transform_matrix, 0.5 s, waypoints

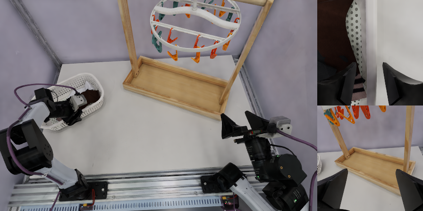R 152 -284 351, 98 13 18, 16 -97 -17, 86. L 349 368 63, 45 -45 -77, -83 -53 -18, 46. Camera -126 -29 888, 52 -1 -85, -5 -100 -2
right matrix: -0.149 0.164 0.975 0.152 -0.195 -0.972 0.134 -0.284 0.969 -0.170 0.177 0.351; gripper: 0.086
left matrix: 0.327 -0.832 0.449 0.349 -0.724 -0.525 -0.446 0.368 0.607 -0.179 -0.774 0.063; gripper: 0.046

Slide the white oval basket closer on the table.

left matrix: 0.321 -0.834 0.449 0.349 -0.727 -0.521 -0.447 0.368 0.606 -0.183 -0.774 0.065; gripper: 0.000
